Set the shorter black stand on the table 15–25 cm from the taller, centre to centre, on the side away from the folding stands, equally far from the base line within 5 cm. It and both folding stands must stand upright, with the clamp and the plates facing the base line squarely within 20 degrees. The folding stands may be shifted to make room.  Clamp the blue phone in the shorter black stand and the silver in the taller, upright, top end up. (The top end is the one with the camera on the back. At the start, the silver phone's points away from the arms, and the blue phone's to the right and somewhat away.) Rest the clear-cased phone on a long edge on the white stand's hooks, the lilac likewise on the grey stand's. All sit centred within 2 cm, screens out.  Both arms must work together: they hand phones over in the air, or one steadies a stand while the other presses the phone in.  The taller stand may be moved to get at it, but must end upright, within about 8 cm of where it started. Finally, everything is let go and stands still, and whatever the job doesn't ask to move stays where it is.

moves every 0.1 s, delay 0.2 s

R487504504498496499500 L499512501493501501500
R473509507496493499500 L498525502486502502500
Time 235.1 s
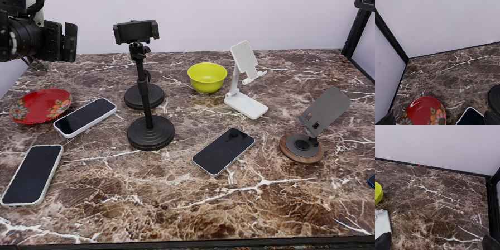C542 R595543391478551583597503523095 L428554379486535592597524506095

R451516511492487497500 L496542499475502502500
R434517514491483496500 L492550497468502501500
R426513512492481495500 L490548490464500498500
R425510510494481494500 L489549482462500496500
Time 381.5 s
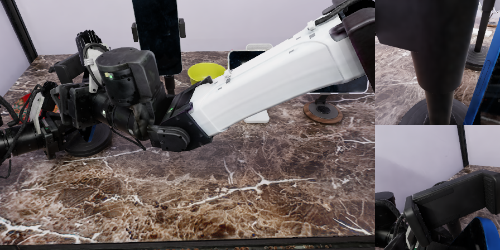C542 R444568351421511560560531573062 L441598362575523562564501423016

R500510489495488500462 L506504491499505501490
R500510488495488500463 L506504491499505501490
R500509489495490500460 L506504491499505501490
R501509490496490500460 L506504491499505501490
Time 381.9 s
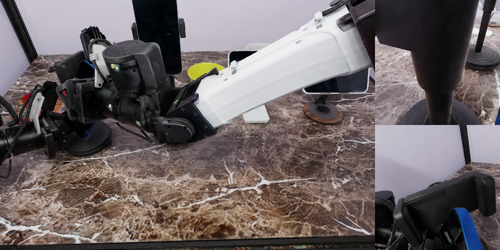C542 R445568352419514556557533575059 L441598362575523563564501423016

R501509492497492500460 L506504491499505501490
R501508493498493500490 L506504491499505501490
R500508493498495500464 L507504491499506501490
R499507492499494500480 L508504490499506501490
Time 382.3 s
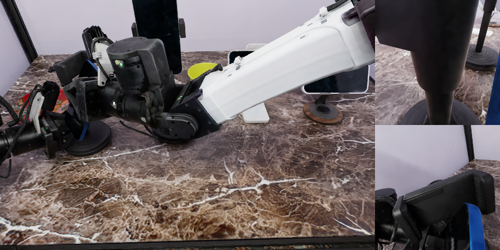C542 R445569352417515553555535576028 L440598362574523563565501424016

R499507491499494500484 L507504490499506501490
R495505486499492501491 L511504487499508501490
R495506486499492501491 L511504487499508500490
R495505486499493501491 L511504487499508501490
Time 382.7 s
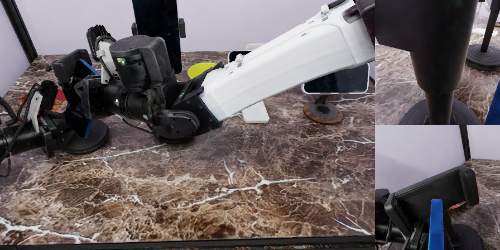C542 R446569354418517555557535574010 L439598363572523565567501425016

R496505486499493501491 L511504487499508501490
R496505487499493501491 L511504487499508500490
R496506489499494500491 L511504487499508500490
R497507492499496499491 L511504487499508500490
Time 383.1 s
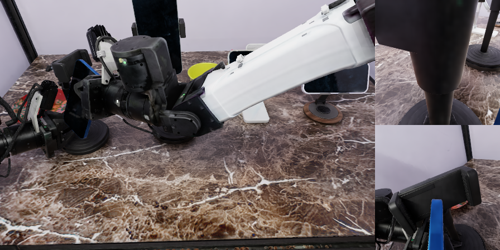C542 R446569353417515553555535576010 L439598363572523565567501425016

R497508494 L511504487499508501490
R497508494 L511504487499508501490
R497508495 L511504487499508500490
R497508495 L511504487499508500490
R498508495 L511504487499508500490
R498508495 L511504487499508501490
R498508495 L511504487499508501490
R498507495 L511504487499508500490
R498507495 L511504487499508500490
R498507495 L511504487499508500490
R504504489 L505502494499504500490
R510501483499499499491 L500501500500500500490
R520498475498500498491
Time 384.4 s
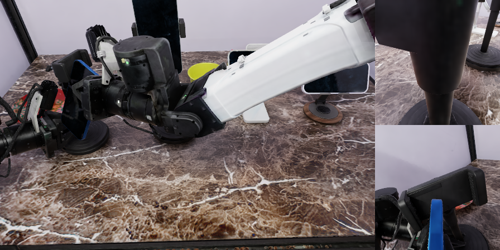C542 R446568352415514551552536577010 L439598363572523565567501425016

R529491476497504498491
R546476487492510497491 L502502498
R559462504488516497491 L502502498
R567461512484519494491 L502502499
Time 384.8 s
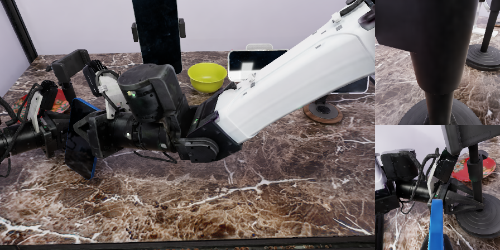C542 R450579334411527536544537582009 L439598363572523565567501425016

R570472514481520491492 L502502499
R571491510479518486491 L504501497499505500490
R573508507477517481492 L505500496499509500490
R574516504477516478492 L507499494499514500490
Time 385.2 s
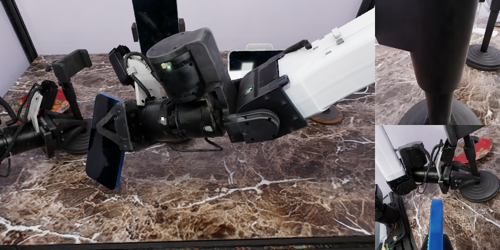C542 R466570325413539531548548574009 L439598363572523565567501425016

R575516503477516477492 L508498492500518500490
R576514503478515477492 L509499488499520500490
R577513504479515477492 L510499485499521500490
R578515504480515477492 L511499483499521499490
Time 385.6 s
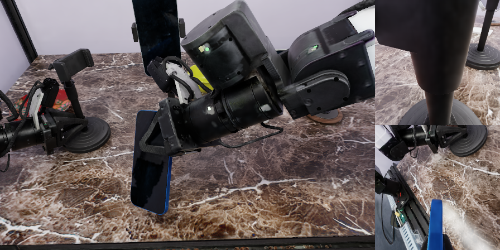C542 R484572316424562517558556559009 L439598364577524559561502421016

R578517501480514476492 L512499480498521499490
R577519500480512475492 L512500479498520498490
R575519499480511475492 L511500478498520498490
R566523510480511474492 L511501476498519497490
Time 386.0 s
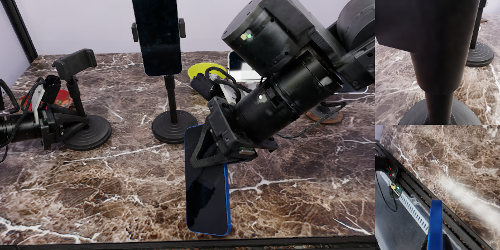C542 R503574309437578500570557543009 L440598366583525549550504413016

R557527518480511474492 L511501475497517496490
R538534539480512474492 L509502475496513496490
R521538554481511474492 L508502476496510496490
R503537567484510476492 L507503478496508496490
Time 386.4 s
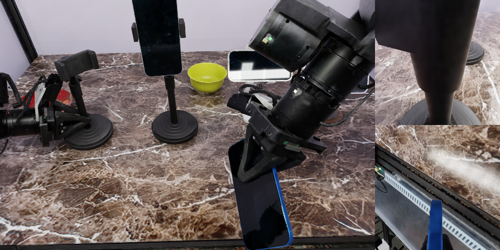C542 R520578307453586480582551525009 L441598365588526539539505408016

R495533571487507480492 L506503482497506497490
R499531560491505483492 L506503485498505497490
R504530550494503485492 L505503486499504498490
R515528532498502486492 L505502487499504498490
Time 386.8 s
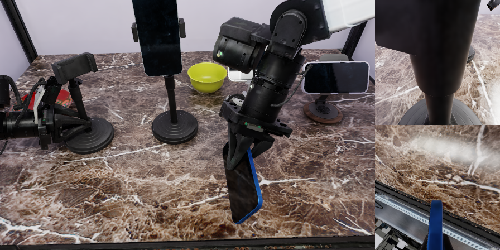C542 R516590322466587464592539505009 L442598363590525535535502406016

R518524522500501488492 L505502487499504498490
R520521518503500490492 L505502487499504498490
R519520518504500491492 L504502487499504498490
R519524519504501491492 L504502487499504498490
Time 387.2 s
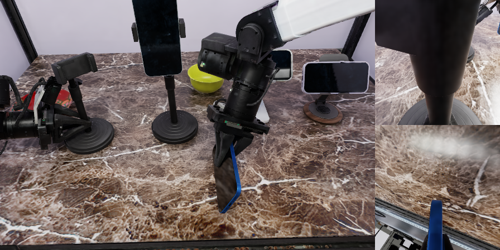C542 R513597328469586459594534502009 L442598363590525534535502406016

R519527519504501491492 L504502487499504498490
R521525519504501490492 L505502487499504498490
R522522518504501490492 L505502487499504498490
R523518517504501490492 L505502487499504498490
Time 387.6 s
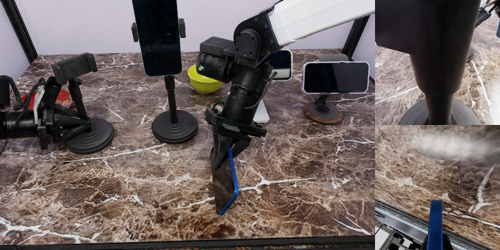C542 R512599328469585458594535502009 L442598363591525534535502406016

R523516517505502490492 L505502487499504498490
R524516517504502490492 L505502487499504498490
R524516517504502490492 L504502487499504498490
R522514516504501490492 L504502487499504498490
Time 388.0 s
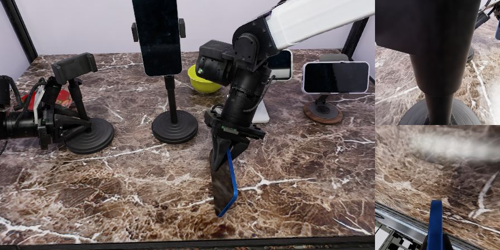C542 R512600328469585458593535502009 L442598363591525534535502406016

R519513512504500490492 L504502488499504498490
R514509506504499491492 L505502487499504498490
R508504503504499494492 L505502487499504498490
R504500503504499497492 L504502488499503498490
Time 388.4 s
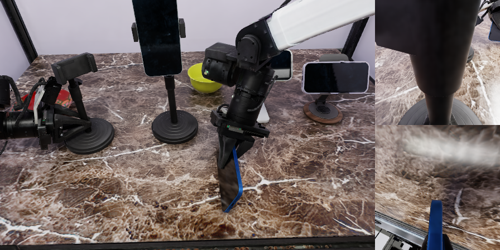C542 R516603332472587459595531501009 L442598362591525534534502406016

R500498503503500499492 L503502489499503498490
R498497501 L503502489499503498490
R497496501 L504502489499503498490
R497496501 L504502489499503498490
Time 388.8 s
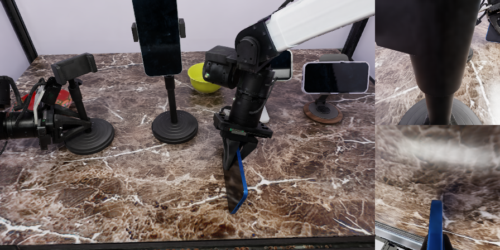C542 R518605333477589461597526502009 L442598362591525534534502406016

R498497502 L504502489499503498490
R498497502 L503502490499503498490
R498497502 L503502490499503498490
R498497502 L503502490499503498490
R498497502 L503502490499503498490
R498497502 L503502490499503498490
R498497502 L504502490499503498490
R498497502 L504502490
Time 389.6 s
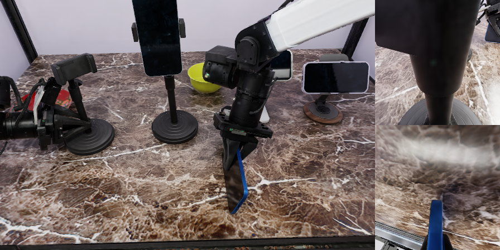C542 R518605333477589461597526502009 L442598362591525533534501406016

R498497502 L504502490
R498498503502500501514 L501501496500501499490
R499499504502501500507 L499500500500500500490
R501501506505502498517 L500500500500500500527
R504505509508503495508 L500500500500500500527
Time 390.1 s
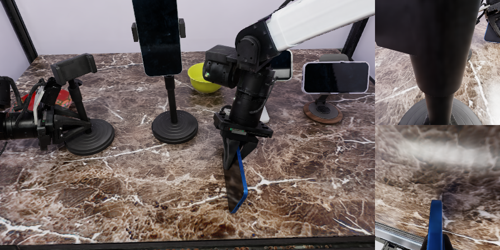C542 R519604333477589462597526502014 L442598362591525533534501406016

R507508509511504492520 L500498502501499500525
R510511507513504489513 L502488504504501497500
R500500500500500500508 L500500500500500500500
R500500500500500500500 L500500500500500500500
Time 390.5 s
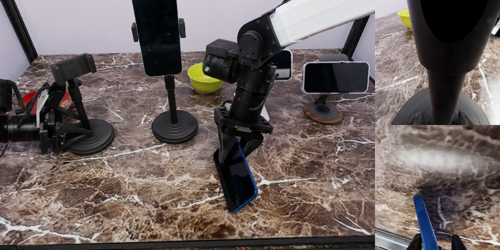C542 R519604336478593470597523501035 L441602362588531535537499407041

L501498500
R501502500 L501497499
R501503500 L501496499
R503492497500499499526 L503491498501501495500
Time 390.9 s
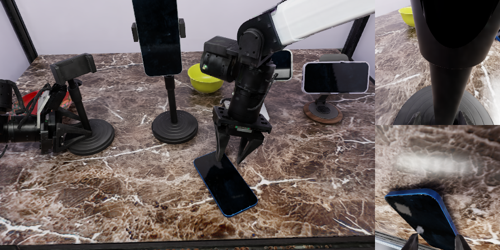C542 R518603336479594473597522501038 L441603362588532536538500407041

R504482494501498499526 L505486497502502493500
R512473474508494496534 L506483495503501491500
R520469456515490494519 L507480495504501490500
R521476444521485490522 L507480496504499490500
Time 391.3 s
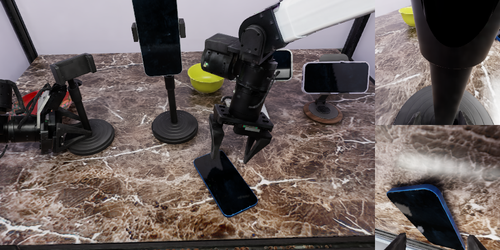C542 R519600336478594474597523502067 L441603362588532536538500408041

R521489443524482486511 L507480498504498491500
R510505465524484484509 L506481500504496492500
R506518484523486482500 L505481501504495493500
R504522500519490484500 L506481501504495493500
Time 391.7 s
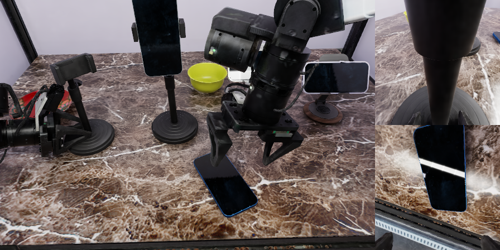C542 R520586319480598491595521524092 L441603361586530541543500410042

R503521508515493486500 L506481501504494493500
R502518511510496489500 L506481501504493494500
R502514509507497492500 L506481501504493494500
R503513506504498493500 L506481500504493494500
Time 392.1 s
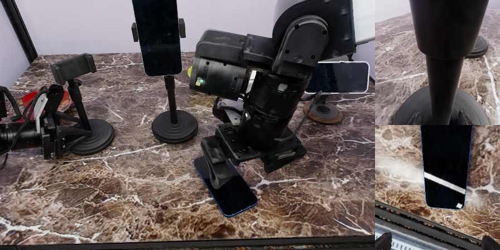C542 R520588315489599506593508536094 L441603362582529549551500414042

R503513503502497493500 L505481501505493493500
R503514502502497493500 L505481501505496493500
R502514501501497494500 L506481501505499493500
R503513501501498494500 L506481500504501494500
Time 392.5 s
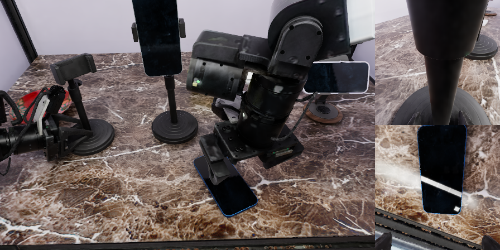C542 R520588317491599510593505536094 L440603362577529557559500420042

R502508500501498496500 L507481499504503494500
R502503501 L507481498505503494500
R500499500 L507481498505504494500
L507482499505504495500
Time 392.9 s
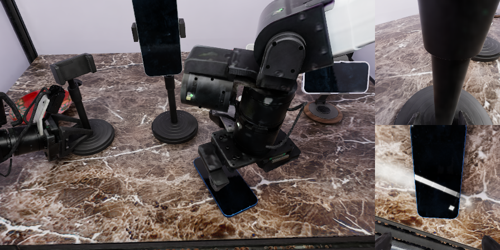C542 R520592317496599511593500538094 L440603362575529559562500421042

L506483500506504496500
L505484500506504497500
L504486500506503498500
L502489501505502499500
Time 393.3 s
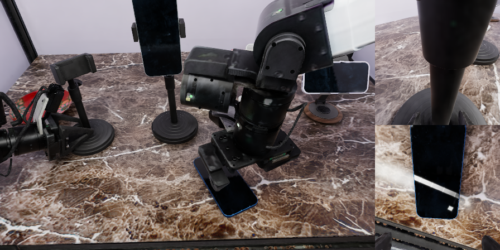C542 R520592317496599511592499538094 L441601362577527558561497421042

L501493501504501500500
L500497501
hold
hold
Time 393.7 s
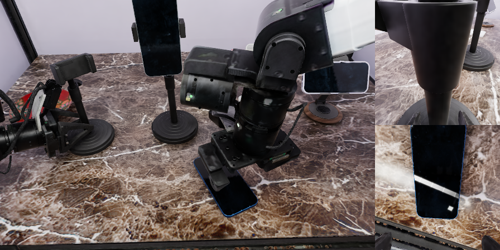C542 R520592317496599511592499538094 L442598362578523558559500420042

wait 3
R500510501
R500521501
R500536502499499500500
R502551502
R504553502
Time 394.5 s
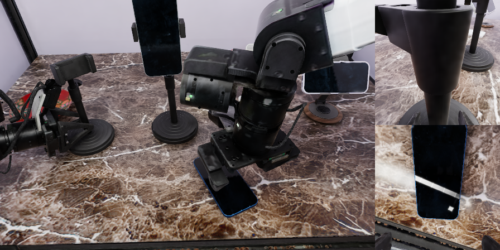C542 R520592317495599512592500538094 L442598362578523558559500419042

R503547501499498499500
R500534501
R500527501
R502521501
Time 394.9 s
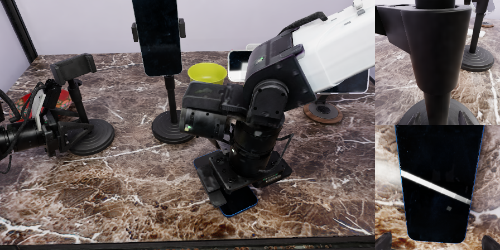C542 R520604317497599511592498540094 L442598362578523558559500419042

R505518500
R507515499
R509514499
R510514499
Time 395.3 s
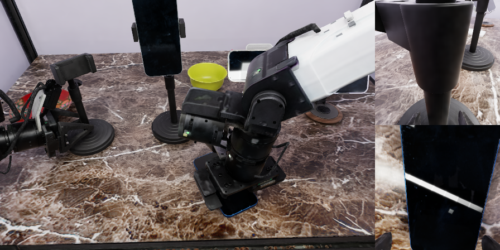C542 R518607318494599512591501540094 L442598362578523558559500419042

R509512499
R505508500
R501503501
R501503501
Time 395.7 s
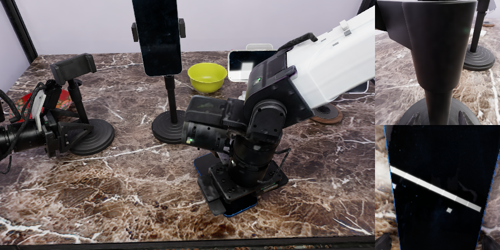C542 R520609317496599511591499541094 L442598362578523558560500420042

R502502500
R502502500
R502502500
R502502500
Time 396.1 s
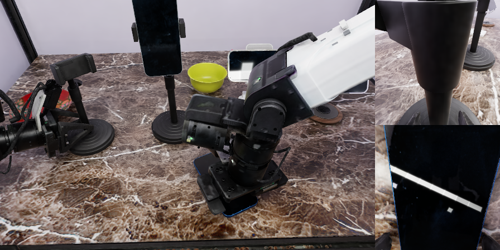C542 R520610317495599511591500541094 L442598362578523558560500420042

R502502500
R502502500
R502502500
R502502500
R502502500500501499462 L500499500500500500460
R502502500500501499462 L500500500500500500460
R502502500500500499475 L500500500500500500474
R502502500500500499485 L500500499500500499485
R502502499500500499485 L501499499500500499484
